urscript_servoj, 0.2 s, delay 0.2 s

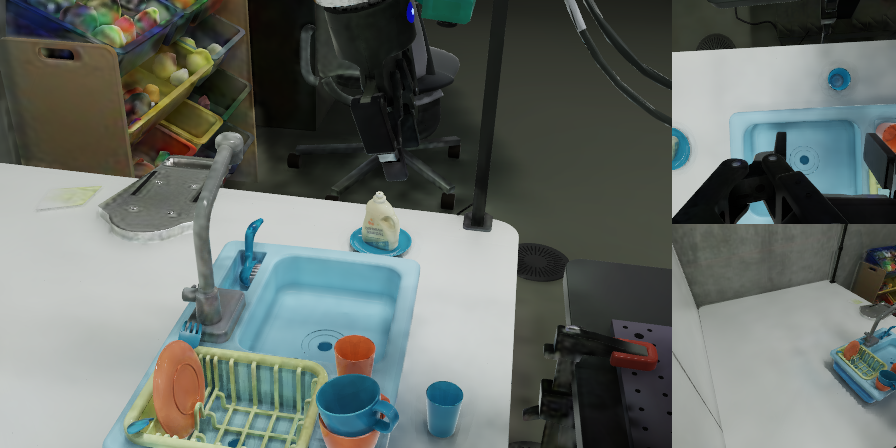R joints -8 -4 -6 -139 -12 122 -1, 398 -130 321, -24 -10 -97, 6 99 -12, 59. Camera 322 537 640, 18 -84 -51, -98 -21 0
servoj([-0.1372, -0.0760, -0.1008, -2.4338, -0.2037, 2.1313, -0.0163])
rq_move(83)

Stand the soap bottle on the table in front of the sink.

servoj([-0.2022, 0.0489, -0.1682, -2.3934, -0.2017, 2.2718, -0.0986])
rq_move(81)
